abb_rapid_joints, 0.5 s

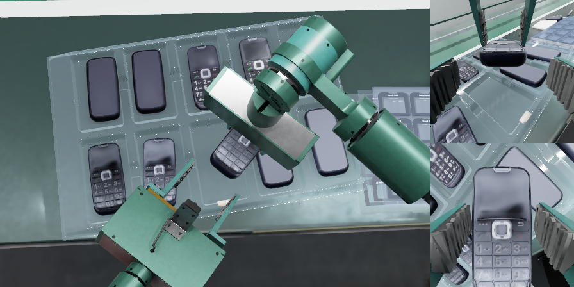R joints -57 99 59 -72 1 93 86, 431 -57 122, 25 4 -97, -60 -77 -19, 54. L joints 79 91 -22 -66 78 43 -90, 349 7 127, 79 -55 -26, -60 -77 -20, 73. Camera 25 6 1051, 39 -1 -92, -3 -100 0
T_ROB_R: MoveAbsJ [-56.9,98.8,59.3,-72.3,1.2,92.7,85.9], vmax, fine, tool0;
T_ROB_R: g_MoveTo 54.2;
T_ROB_L: MoveAbsJ [78.9,90.6,-22.1,-66.3,77.6,42.8,-90.3], vmax, fine, tool0;
T_ROB_L: g_MoveTo 72.6;

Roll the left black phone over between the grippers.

T_ROB_R: MoveAbsJ [-56.9,99.1,59.3,-72.1,1.0,92.5,86.2], vmax, fine, tool0;
T_ROB_R: g_MoveTo 43.6;
T_ROB_L: MoveAbsJ [75.1,92.6,-21.8,-60.6,77.5,41.6,-93.3], vmax, fine, tool0;
T_ROB_L: g_MoveTo 72.2;
